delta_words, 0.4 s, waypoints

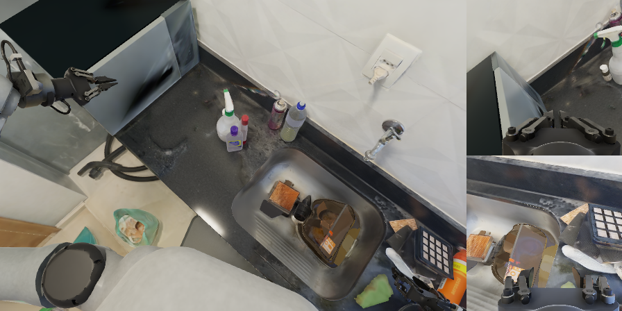R 465 770 -41, 13 86 49, 92 8 -39, 60. L -338 601 463, 53 60 60, 37 47 -80, 9. Camera 935, 0 93 37, 100 0 0

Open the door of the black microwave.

R right 2 down 6 near 8 tipnear 3 cw 2 tipleft 1 close 6 L right 5 up 10 away 20 tipaway 2 cw 2 tipleft 2 open 1
